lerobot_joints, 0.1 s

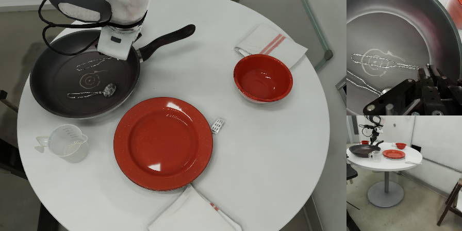R joints -1 43 10 -103 17 131 54, 572 150 87, -26 32 -91, 86 51 -7, 6. Camera 694 -344 640, 4 45 -89, 100 -7 1
{"j1.pos": -1.3, "j2.pos": 42.6, "j3.pos": 10.0, "j4.pos": -102.9, "j5.pos": 16.7, "j6.pos": 130.9, "j7.pos": 54.3, "grip.pos": 7}

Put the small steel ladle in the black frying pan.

{"j1.pos": -1.6, "j2.pos": 40.7, "j3.pos": 11.2, "j4.pos": -109.5, "j5.pos": 17.5, "j6.pos": 134.2, "j7.pos": 51.1, "grip.pos": 0}
